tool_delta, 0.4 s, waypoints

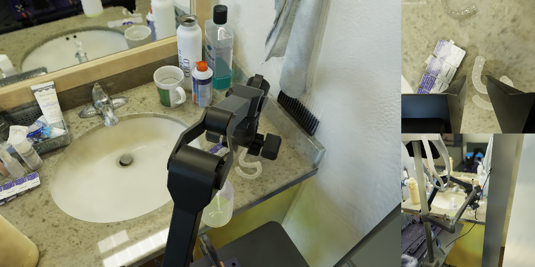R 108 695 508, 7 98 17, 93 0 -36, 26. Camera 725, -1 77 64, 100 1 0

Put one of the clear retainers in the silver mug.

R497501519500500501496
